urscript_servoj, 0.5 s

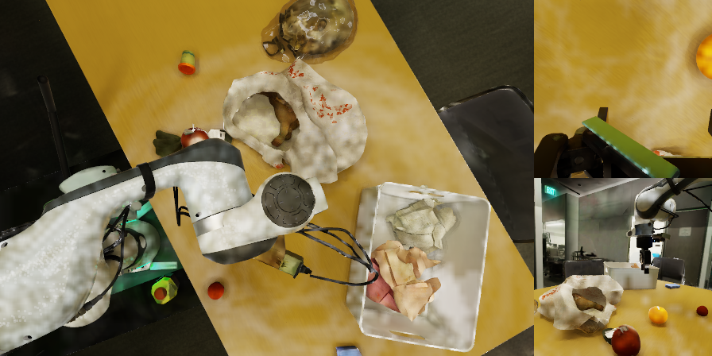R joints -7 -16 4 -132 -5 113 -46, 446 -44 181, -7 -7 -99, -70 72 0, 85. Camera 444 -5 886, 3 6 -100, 94 -35 1
servoj([-0.1291, -0.2743, 0.0700, -2.2952, -0.0815, 1.9745, -0.8004])
rq_move(8)

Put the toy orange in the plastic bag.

servoj([-0.0667, -0.5240, 0.1819, -2.5746, -0.0098, 1.9378, -0.4951])
